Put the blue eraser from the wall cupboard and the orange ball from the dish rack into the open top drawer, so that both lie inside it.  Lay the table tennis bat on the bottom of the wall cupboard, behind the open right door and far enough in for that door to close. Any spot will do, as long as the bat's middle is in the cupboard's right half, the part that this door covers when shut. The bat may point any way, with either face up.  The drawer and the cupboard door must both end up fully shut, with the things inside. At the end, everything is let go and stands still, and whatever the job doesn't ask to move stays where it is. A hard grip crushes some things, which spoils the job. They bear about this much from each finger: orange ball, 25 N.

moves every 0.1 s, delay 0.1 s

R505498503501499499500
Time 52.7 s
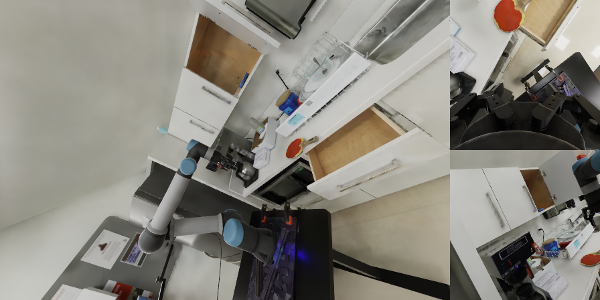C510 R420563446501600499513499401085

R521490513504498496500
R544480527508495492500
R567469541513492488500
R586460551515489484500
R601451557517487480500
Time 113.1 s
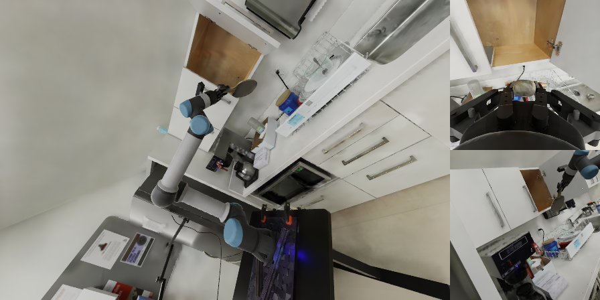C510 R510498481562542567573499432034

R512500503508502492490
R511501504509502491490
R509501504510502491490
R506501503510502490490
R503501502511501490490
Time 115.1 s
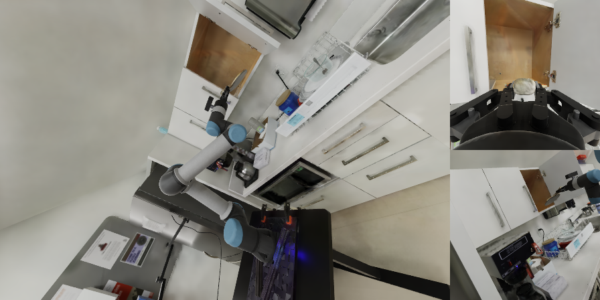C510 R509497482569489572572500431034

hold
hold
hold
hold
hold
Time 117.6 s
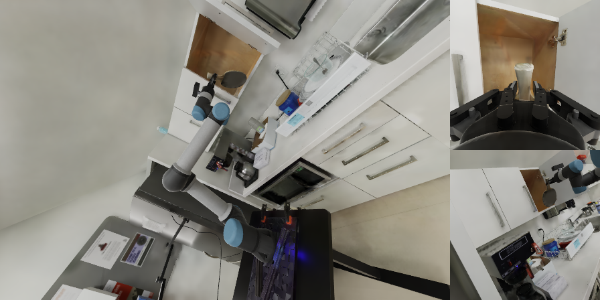C510 R518470498572491569570500428032

R515483526
R511491520
R508498514
R508497514
R508498515
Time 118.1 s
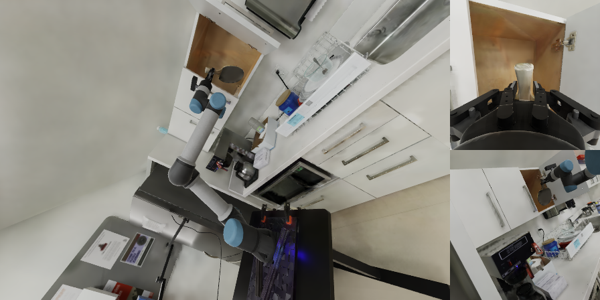C510 R523465507572492569569500427032

R508498515500501500490
R508499514
R508499514
R508500515
R508500515
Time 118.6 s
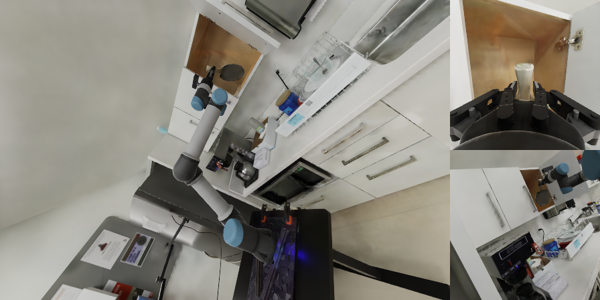C510 R527465513573492568568501427032

R508500515
R509500515499501500490
R508500515
R507500512
R506500512
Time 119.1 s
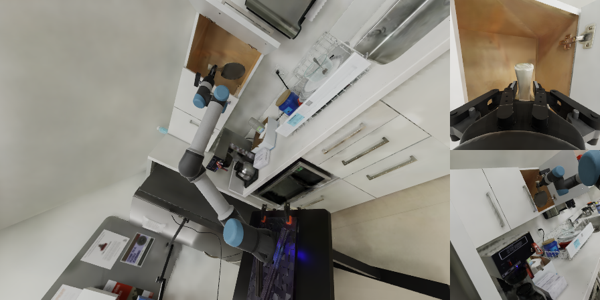C510 R530465519574492567567500426032

R507501513
R508501515
R509501515500501500490
R509500515
R508500515
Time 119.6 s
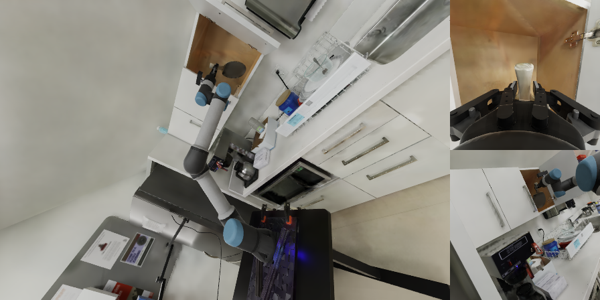C510 R534465525574492567567500426032

R508500514
R507500513
R506500511
R505501511500501500490
R505501510
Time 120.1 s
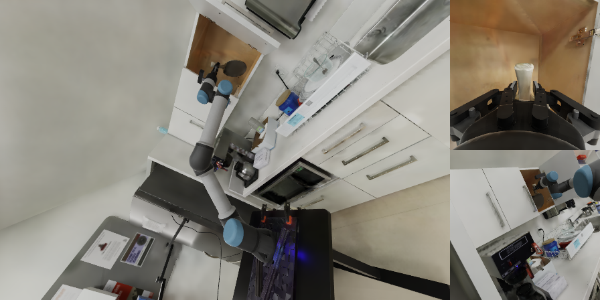C510 R537465530574492567567500426032

R505500510
R504500508
R504500508
R503501507
R503500507
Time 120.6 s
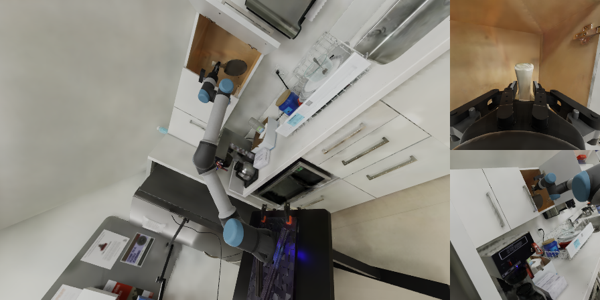C510 R539466534575492566566500425032

R502500506
R502500506
R502500505
R502500505499501500490
R502500504
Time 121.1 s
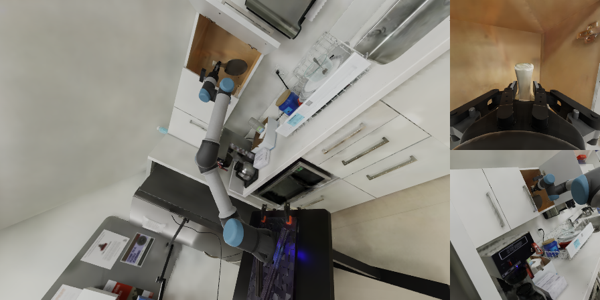C510 R540466536575492566566500425032

R501500504
R501500504
R501500504
R501500504
R501500503
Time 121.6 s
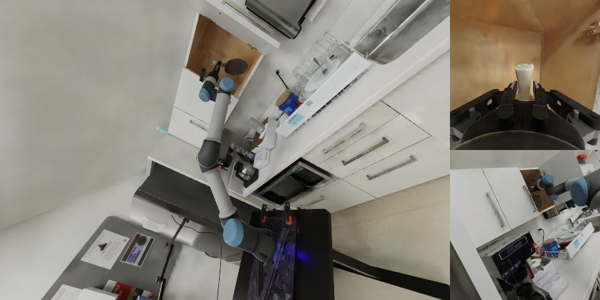C510 R541466538575493565566500424032

R501500503
R501500503
R501500504
R501500504
R501500503
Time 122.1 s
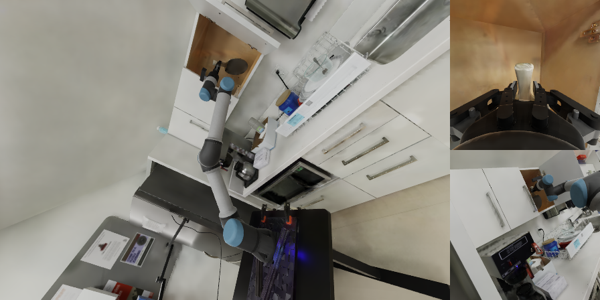C510 R542466539575493565566500424032

R501500503
R500500503
R500500502
hold
hold
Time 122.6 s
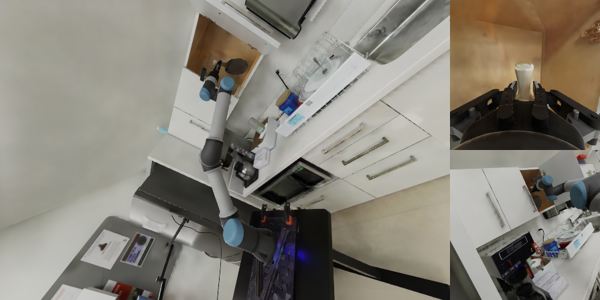C510 R542466540575493565566500424032

hold
R503504503
R507508506
R509511508
R509511508
R505510505
R502509502
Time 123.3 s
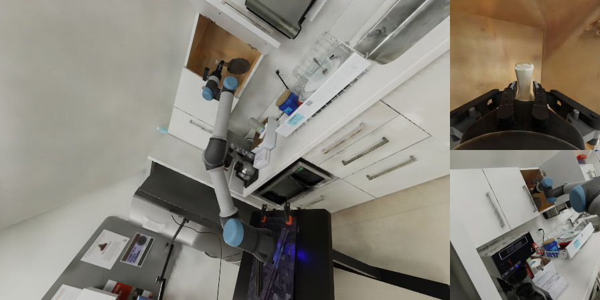C510 R545470542575493565566500424032

R495508496
R490505493
R487504490
R487504490
R491502492
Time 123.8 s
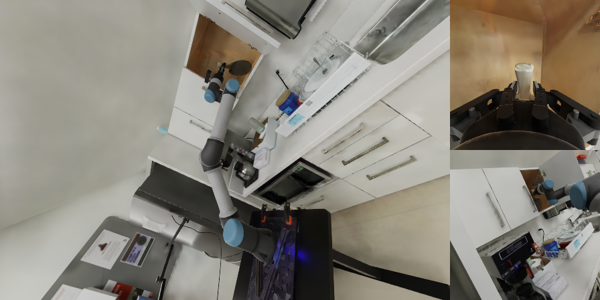C510 R542474540575493565566500424032

R491503492
R491504491501500499490
R492504492
R492504492
R491505492
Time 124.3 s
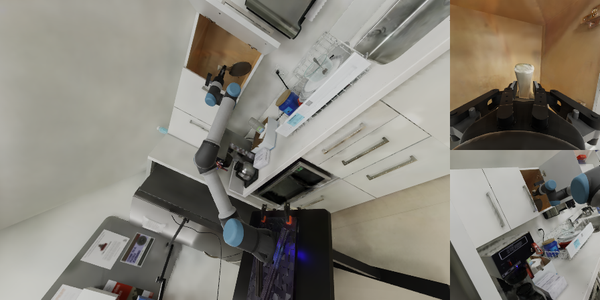C510 R539477537575492565565500424032

R491505492
R491505493
R491506492
R492506492
R492506493
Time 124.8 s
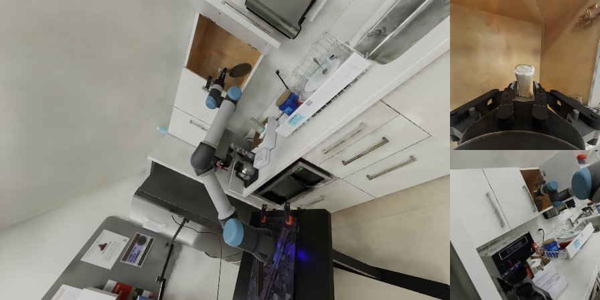C510 R536480534575492565565500424032

R491507492501500499490
R492507493
R493507493
R493508493
R493508493
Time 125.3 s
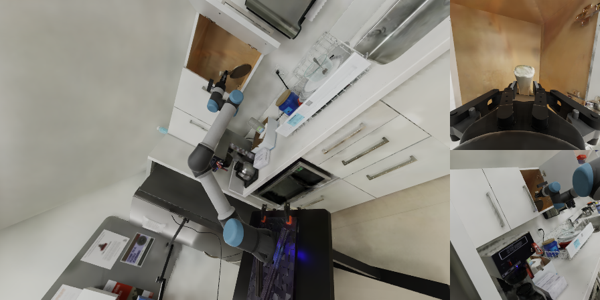C510 R532484532575491565565500424032

R493508493
R493509493
R493508493
R494509493
R494510493501500500490
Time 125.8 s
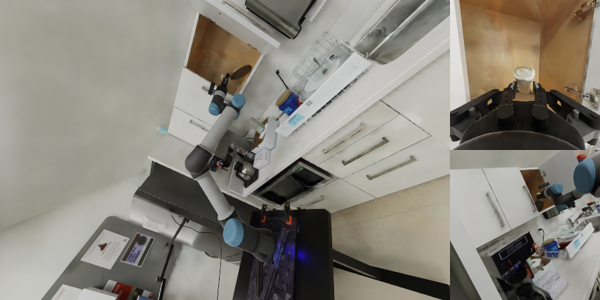C510 R530488529575491565565500424032

R494510494
R496511496
R498512497
R501515499
R505515502
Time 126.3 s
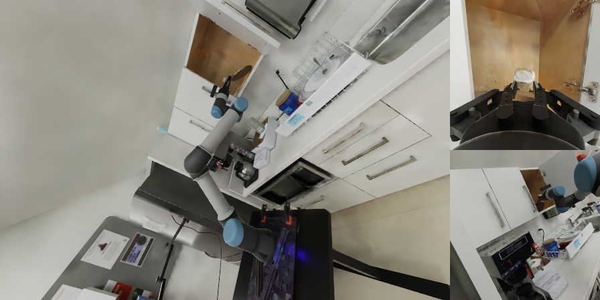C510 R528493528575490565565500424032

R505512502
R508510505
R509508507
R512509509499500501490
R511509509
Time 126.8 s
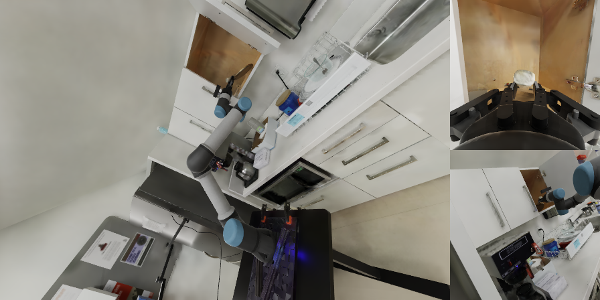C510 R531497530575490565565500424032

R512509509
R512509510499500501490
R512508510
R512508510499500502490
R512508510
